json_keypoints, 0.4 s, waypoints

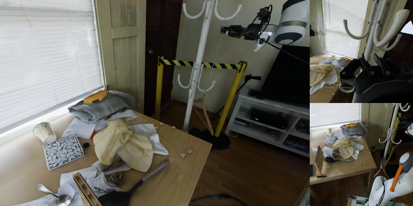R 719 -113 577, 79 61 0, 60 -78 21, 41. Camera 146 672 642, 72 -47 -52, -52 -85 5
{"arm": {"points": [623.6, -186.1, 577.4, 700.5, -89.3, 570.8, 736.9, -136.6, 583.4]}}

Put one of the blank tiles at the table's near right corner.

{"arm": {"points": [623.6, -187.1, 580.1, 700.8, -90.5, 573.6, 737.1, -137.9, 586.5]}}
